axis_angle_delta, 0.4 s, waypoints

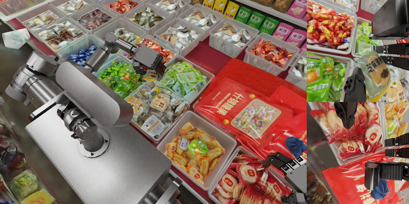R 400 -477 250, -2 0 -100, -80 -60 2, 102, tips -59 -38 150, -92 -154 147, -69 -175 144, -6 -90 65. L 498 283 221, 5 12 -99, 64 -77 -6, 47, tips -56 83 128, -70 147 128, -38 151 126, -11 105 33. Camera -22 -199 1009, 40 37 -84, 67 -74 0

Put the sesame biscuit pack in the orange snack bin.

right position: -0.1 0.2 -0.1; rotation: -0.34 -0.71 0.62 0.6; gripper: 10.5; thumb: 0.0 -0.1 0.0; index: 0.0 0.1 0.0; middle: 0.0 0.1 0.0; ring: 0.0 0.0 0.0
left position: -5.8 -14.6 0.0; rotation: 0.67 0.35 0.66 8.0; gripper: 3.8; thumb: 0.0 0.0 0.0; index: 0.0 0.0 0.0; middle: 0.0 0.0 0.0; ring: 0.0 0.0 0.0
